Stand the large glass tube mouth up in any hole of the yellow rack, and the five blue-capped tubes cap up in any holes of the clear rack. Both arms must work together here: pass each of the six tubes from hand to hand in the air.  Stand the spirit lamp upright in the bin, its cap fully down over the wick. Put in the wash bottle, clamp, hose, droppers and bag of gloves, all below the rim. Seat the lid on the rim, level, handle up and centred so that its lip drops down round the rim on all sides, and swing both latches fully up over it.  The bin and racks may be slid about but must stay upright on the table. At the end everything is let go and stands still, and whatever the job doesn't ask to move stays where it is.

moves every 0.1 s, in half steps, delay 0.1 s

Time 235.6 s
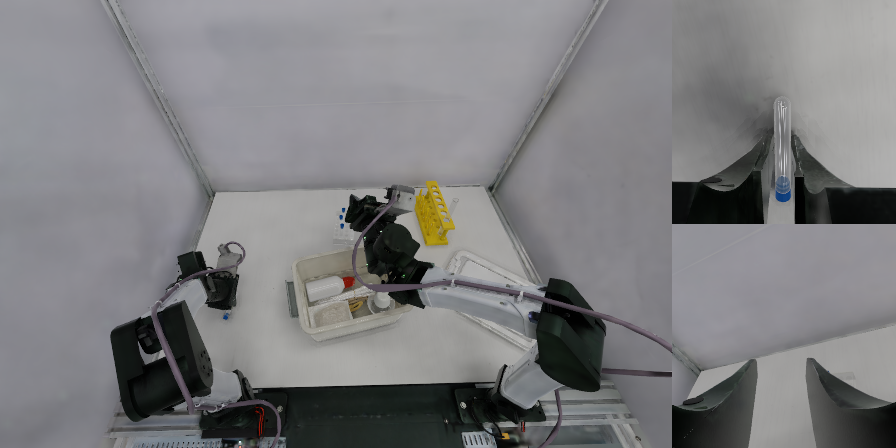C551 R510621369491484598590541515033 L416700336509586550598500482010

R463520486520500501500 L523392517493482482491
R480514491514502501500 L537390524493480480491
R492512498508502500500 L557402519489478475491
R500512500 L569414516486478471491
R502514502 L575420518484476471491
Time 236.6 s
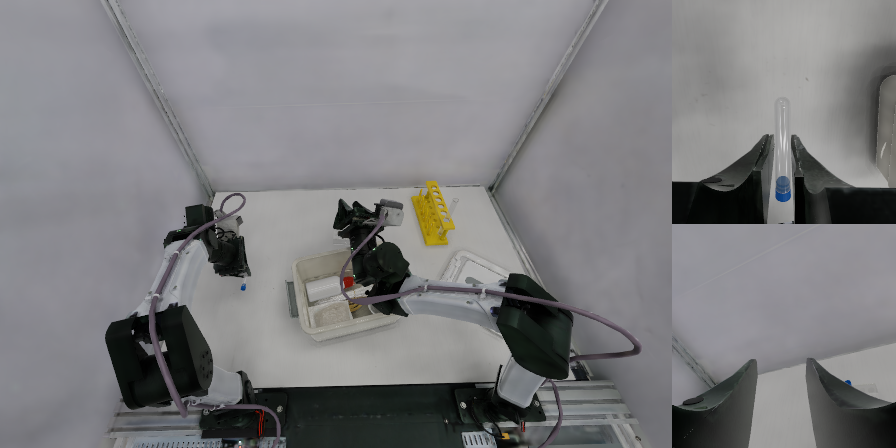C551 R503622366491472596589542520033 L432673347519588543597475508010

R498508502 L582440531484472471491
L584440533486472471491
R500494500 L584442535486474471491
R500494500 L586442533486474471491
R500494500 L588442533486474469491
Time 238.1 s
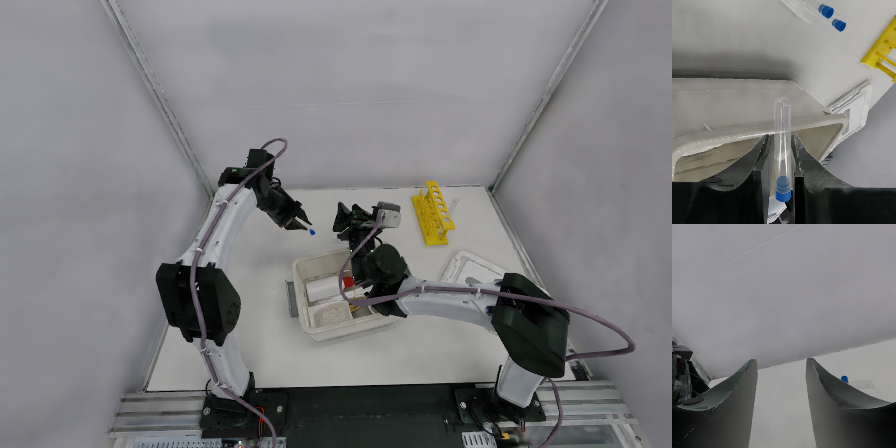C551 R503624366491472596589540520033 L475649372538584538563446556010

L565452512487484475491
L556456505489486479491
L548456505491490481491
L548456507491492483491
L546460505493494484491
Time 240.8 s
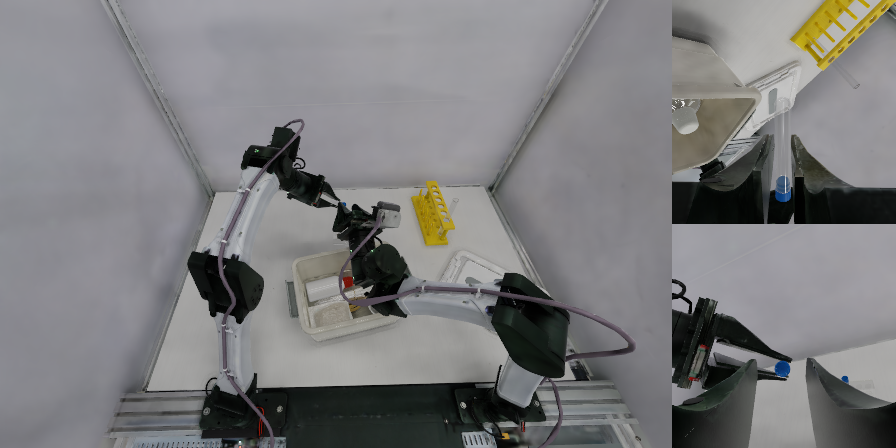C551 R503624366491472596589541520033 L493637379549579537540442571010

R474540543496504496500
R476550541496502494500
R480544533496502494500
R485532523
R487520517
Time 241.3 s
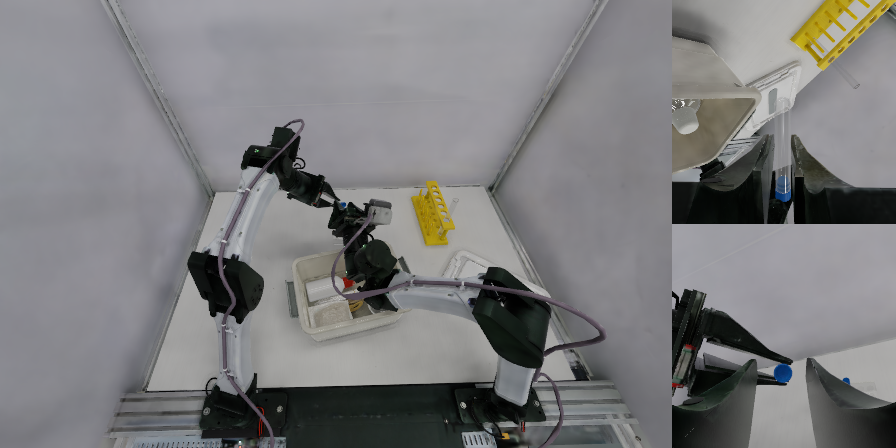C551 R500627371492473596590539519033 L493637379549579537540442571010

R489518515
R491520514
R493522514
R493522514
R493520512
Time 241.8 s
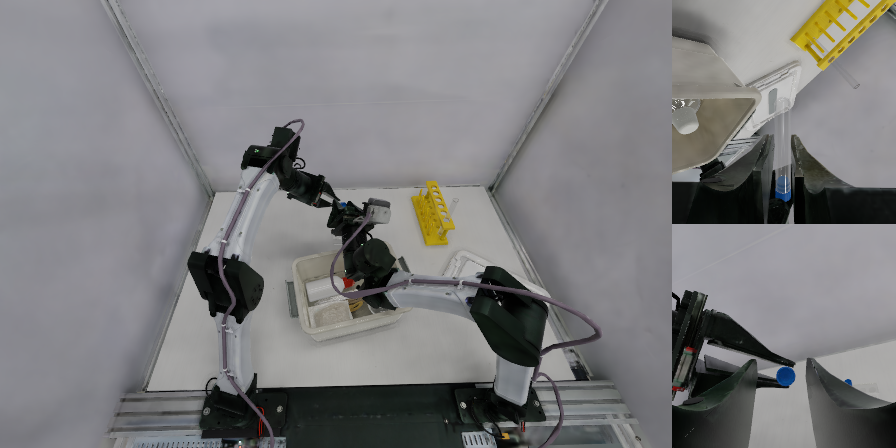C551 R500627372492473596590540519033 L493637379549579537540442571010

R493520510
R496512506
hold
R500496500500500502466
R500496500500500502466
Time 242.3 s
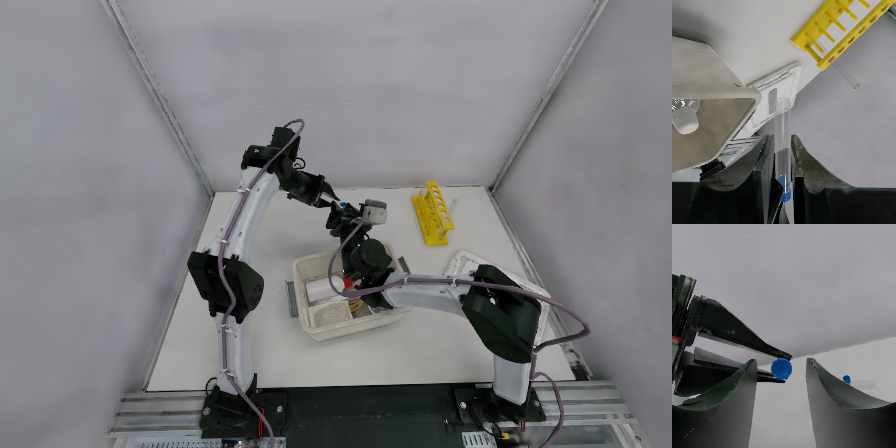C551 R499630373492474596590538518027 L493637379549579537540442571010

R500498500500500502479
R500498500500500500489
R500498500500500500489
R500498500500500500489
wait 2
L500498502502500500525
L500498502502500500525
L500498502502500500522
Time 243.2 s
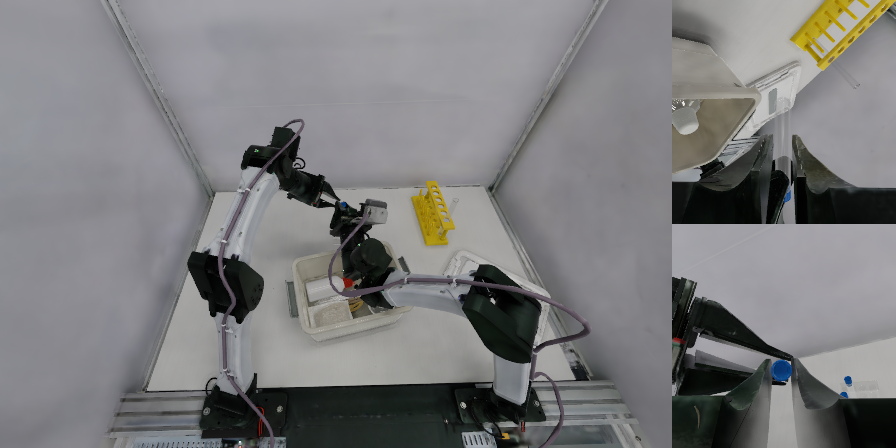C551 R499630373492474596590539518011 L493637379549579537540442571012

hold
R502504498
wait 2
L478484495
L456468494
R520526505491492489490 L449478473504500504500
R539548510479486479490 L448504455506502506500
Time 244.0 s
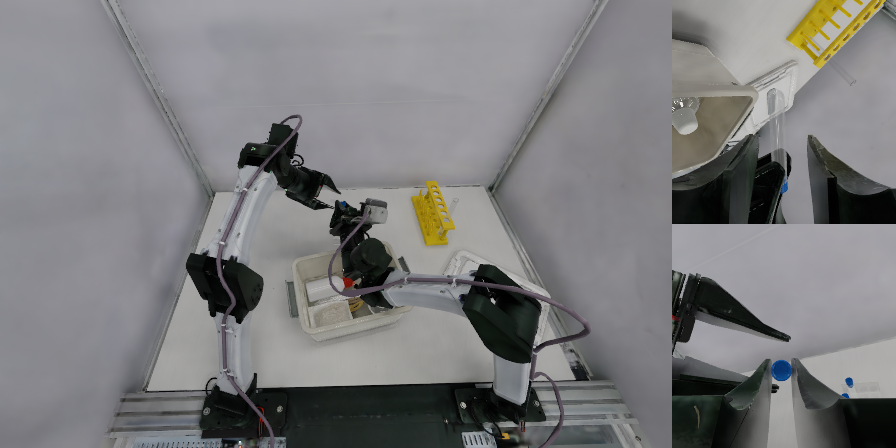C551 R498630373492473596590539519011 L491633379549577540540439568034

R553564527472480470490 L456542433503506510500
R554556537468478470490 L464532434514508509500
R535548548467474472490 L465514448526510509466
R519562551464470468490 L460514456530508510466
R505570556462468464490 L458522458527508512479
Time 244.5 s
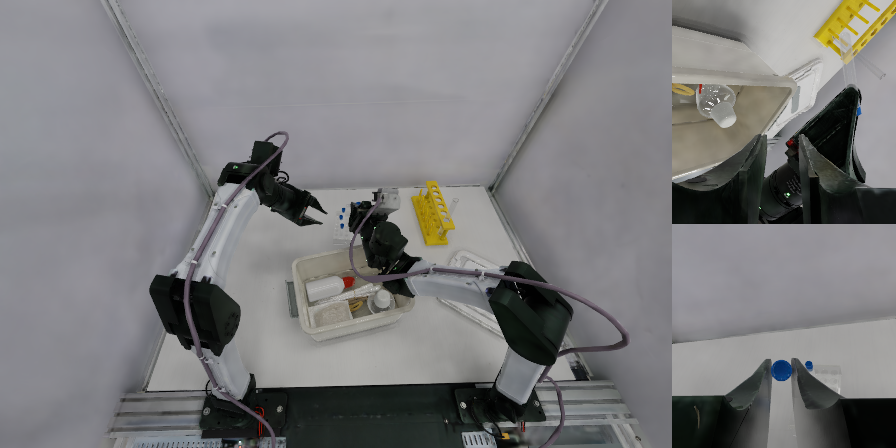C551 R509640382481491598594527521011 L483638365547579540546439565011

R497560562462468466490 L458532456525508511500
R489548557468470470490 L457536452525508513500
R485560549468474470490 L455538445527508514500
R486574539468476470490 L453540441527508514500
R487562525475482475490 L462528460523508511500
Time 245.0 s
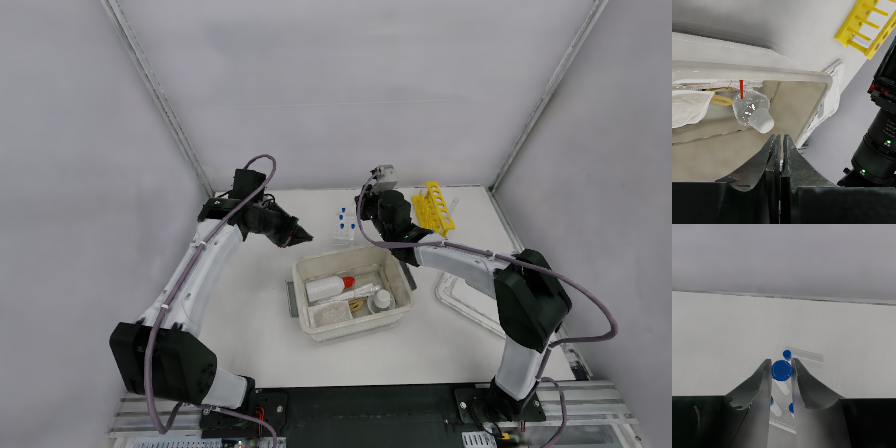C551 R511646394468512594594518530011 L477643355544576548553435554000

R490550528479484477490 L462530460521508511500
R494540534481486477490 L462536458521508513500
R494536544481484475490 L457552440521510515500
R498530536485488479490 L465540450515508511500
R498540532483488477490 L465534452519510511500
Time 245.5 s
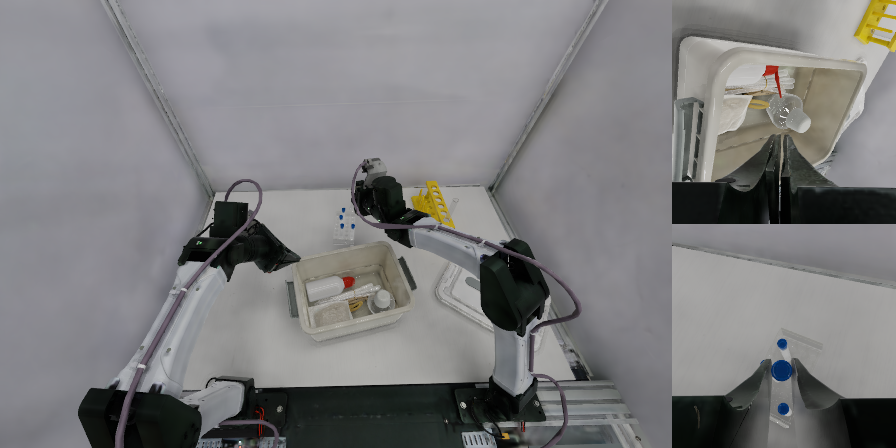C551 R509654401460530586591512539011 L468649342541571558560432541000

R494546532481486475490 L465536452519510511500
R490546539481484473490 L462552436519512511500
R494540532485488477490 L473542446514512509500
R501542520485490477490 L477536447516514509500
R501538512487492481490 L477540447516516509500
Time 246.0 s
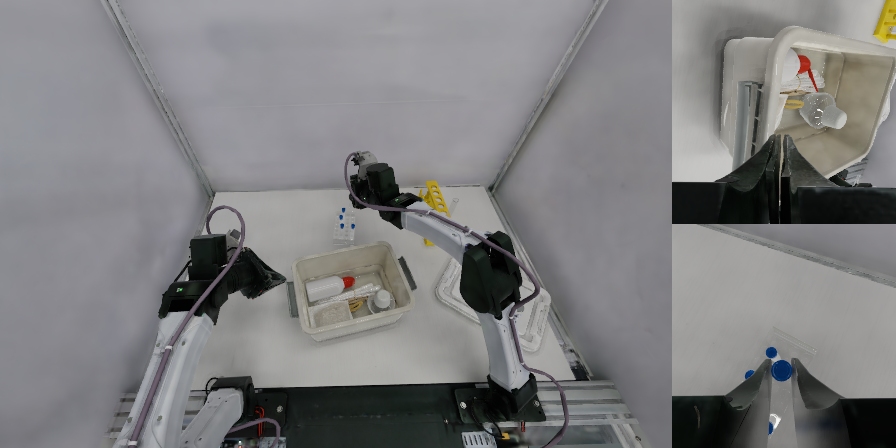C551 R507660409458543580589507544011 L460653331537565567567432530000

R497528514491492483490 L473552438512516509500
R497522514493492486490 L477544441512514507500
R499528518491492483490 L492532460504516504500
R499532524491492481490 L505530474496514498500
R499530520491492483490 L513528485490512495500
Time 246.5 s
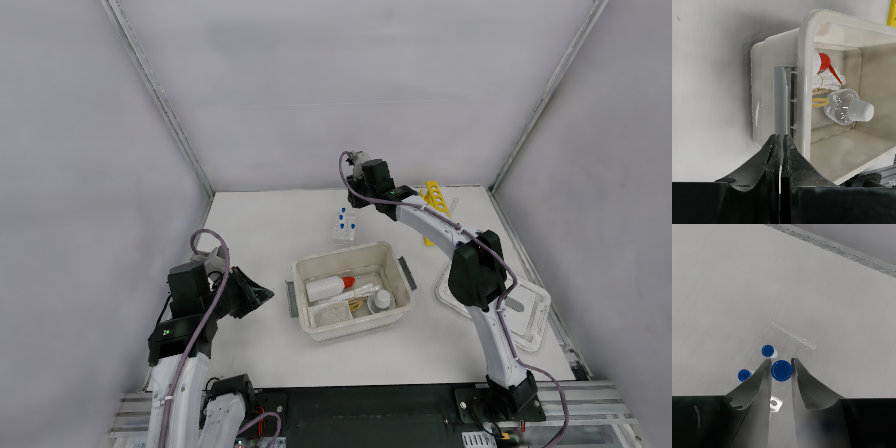C551 R506664411457551574587504548011 L454656323534558574573434518000

R503530510493494486490 L511530489488508493500
R508524498495496488490 L511530489488506493500
R508514498498498492490 L511530489486504493500
R504504504 L507526490488504493500
R506508508 L504514494492502496500
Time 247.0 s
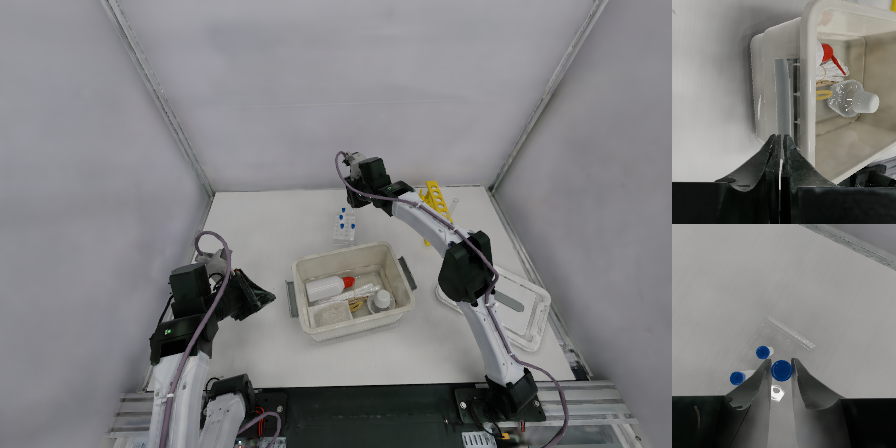C551 R506668412457556571586502551011 L455658322537559571573434516000

R507514510 L502504496
R507520510
R507524512
R505530512
R503530512
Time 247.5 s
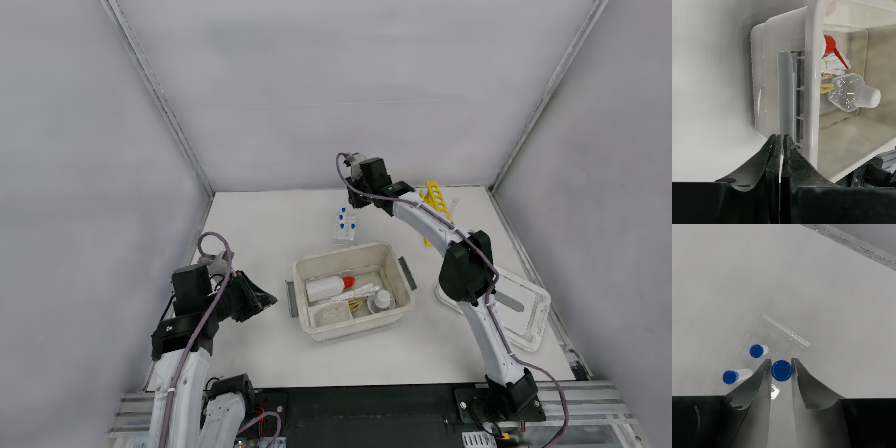C551 R507669413458557571586500551011 L456659321539561569572433517000

R501530512
R499524510
R497518510
R497512510
R497512510
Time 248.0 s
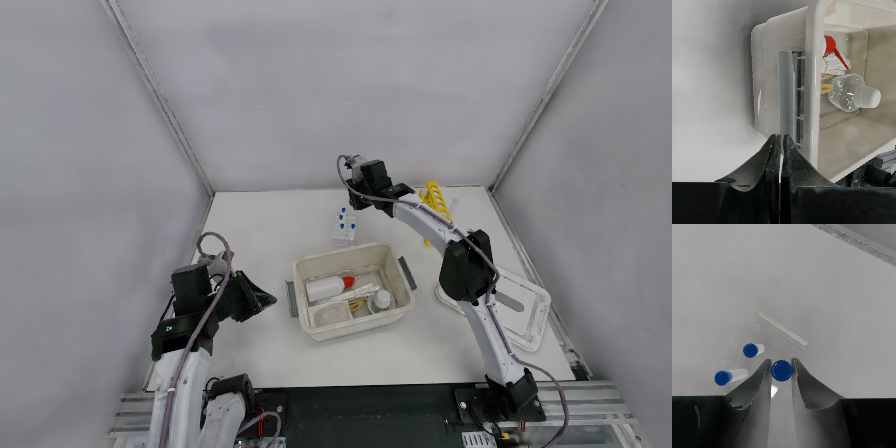C551 R508671413458557570586500551011 L456659321539561569572433518000

R498514508
R498514508
R500514506
R500510506
R500504504
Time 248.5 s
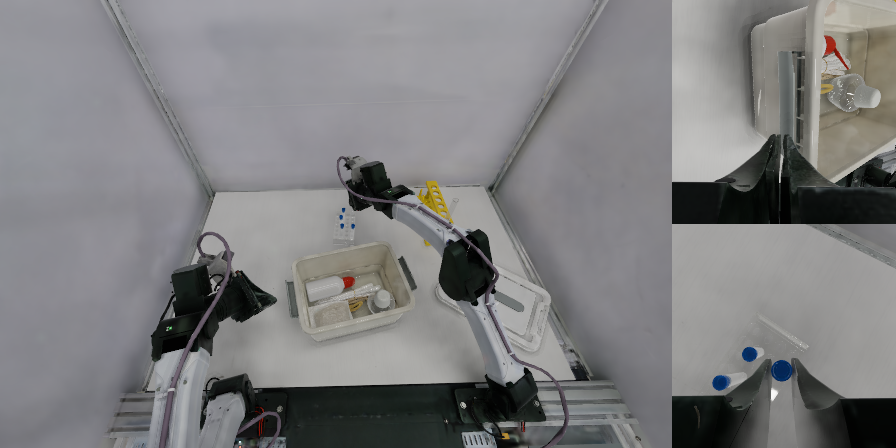C551 R507673414458557571586500551011 L456659321539561569572433518000

hold
R500494502
R500492500
R500494500
R500494500
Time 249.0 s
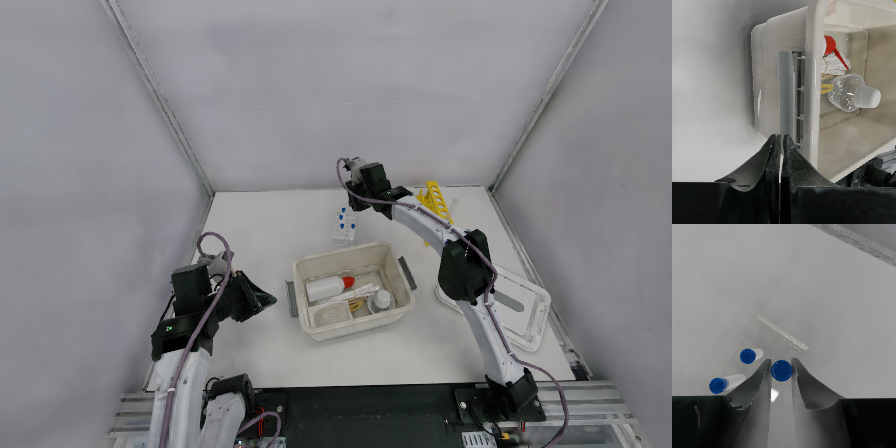C551 R507674415458556571586500551011 L456659321539561569572433518000

R500494500
R500494500
R500494500
R500494500
R502498498
R502502496
R504508494
R504512492
R505508490
R504494494
R502484496506500502490
R500476500506500504490
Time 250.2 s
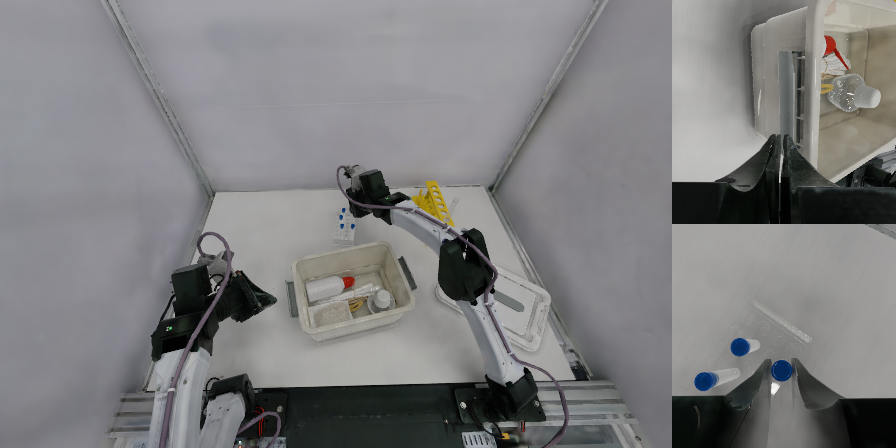C551 R508681413459559569586500551011 L456659321539561569572433518000

R500472500508500504490
R500472500508500504490
R500480498506500504490
R500482498506500504490
R500490500508500504490
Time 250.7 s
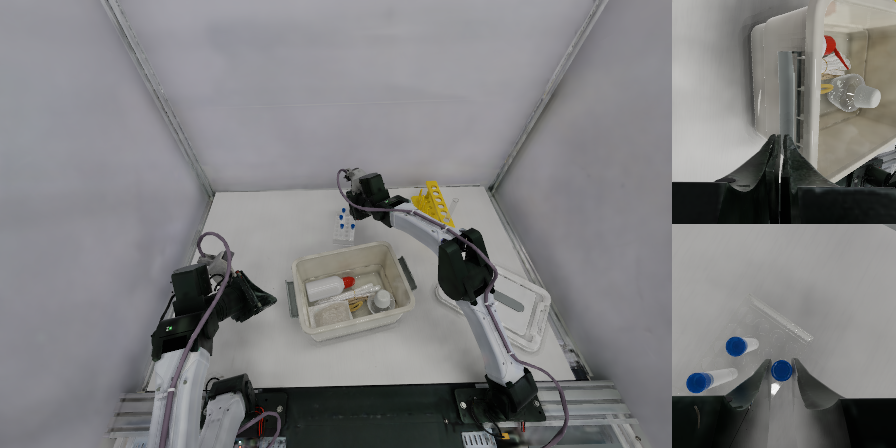C551 R508683413459559569586500551011 L456659321539561569572433518000

R500500502506500504490
R500498502506500504490
R502500498
R502500496
R504500492
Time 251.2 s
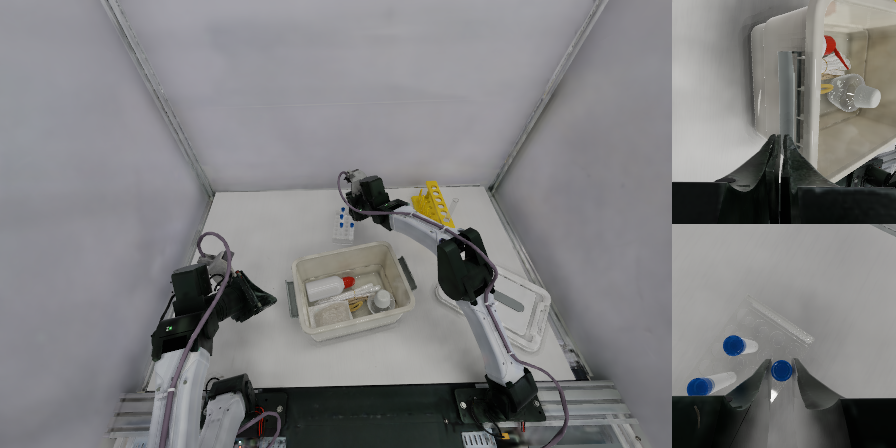C551 R507685414458556571586500551011 L456659321539561569572433518000

R504502492
R507502490
R507502490
R507502490
R507502488496500498515
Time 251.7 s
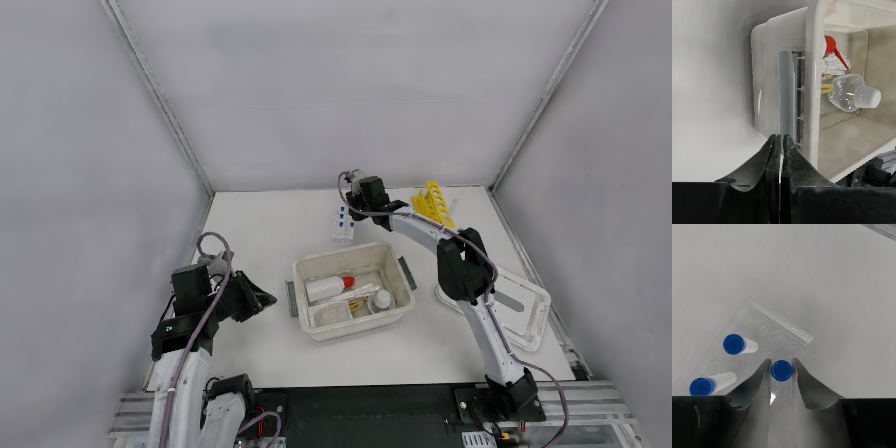C551 R507685414457555572586500551011 L456660321539561569572433518000

R507502490496500498515
R507502490496500498514
R502490496
R498478502
R496474506
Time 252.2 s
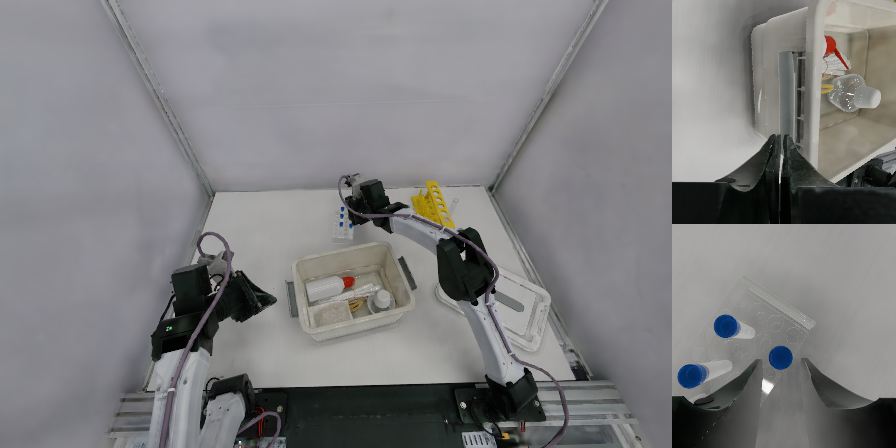C551 R509688412458559570586500551025 L456660321539561569572433518000

R496474506
R496428504
R496382504
R515358485500496498500
R532348466496494494500
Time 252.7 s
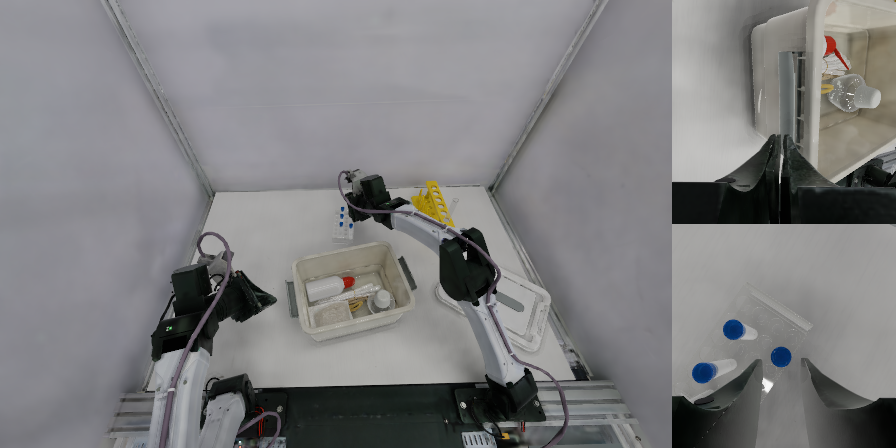C551 R508681413458558570586500551025 L456660321539561569572433518000

R555400439491490489500
R566452430487490487500
R570504424483488485500
R568542424479488483500
R562554427481488485500
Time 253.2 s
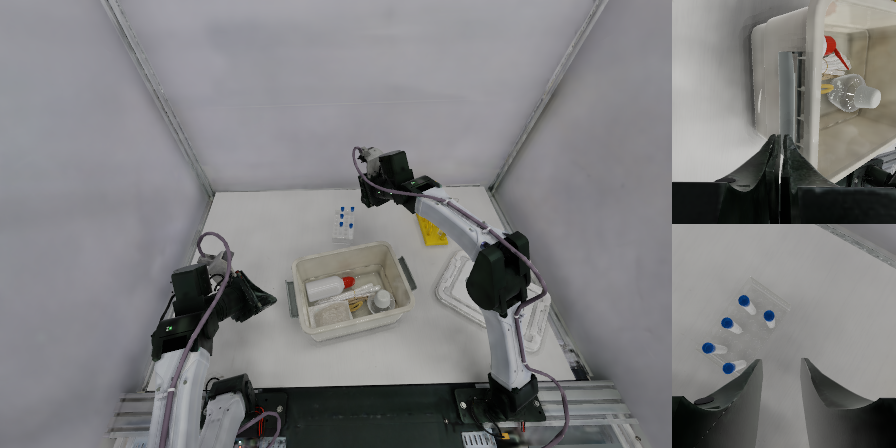C551 R519658403458560568584498554025 L456660321539561569572433518000

R560548431483488487500
R539532452488490491500
R536522458492488494500
R541526452492488494500
R552540437488486491500
